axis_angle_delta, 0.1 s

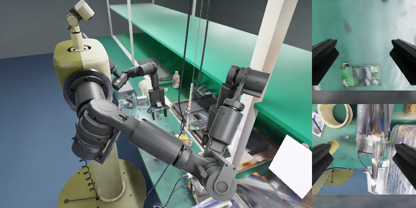R 394 -423 251, -2 0 -100, -3 -100 0, 78. L 392 82 60, 5 -19 -98, -99 12 -7, 71. Camera 6 -803 828, 31 76 -56, 93 -38 0

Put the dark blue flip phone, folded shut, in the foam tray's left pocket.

left position: -0.3 -3.1 0.3; rotation: 0.09 -0.11 -0.99 22.7; gripper: 7.3
